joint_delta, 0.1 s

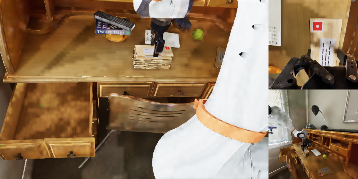R joints -22 31 7 -111 -6 141 -90, 603 -161 83, 0 0 -100, -98 22 0, 69. Camera -70 233 713, 58 -29 -76, -32 -94 11

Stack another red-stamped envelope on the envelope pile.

R502511499502498509502471
